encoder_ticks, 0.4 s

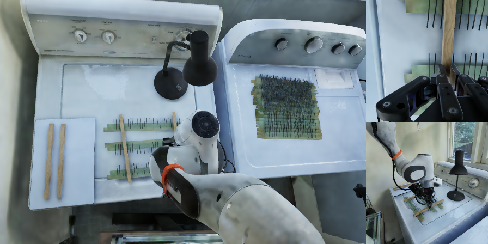R joints 17 4 -8 -152 3 159 -1, 425 64 27, 2 0 -100, -13 99 0, 12. Camera 278 222 875, 26 -20 -95, 2 -98 21
2237,2098,1961,317,2077,3852,2031,12

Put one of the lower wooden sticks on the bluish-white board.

2245,2032,1970,316,2052,3788,2072,0
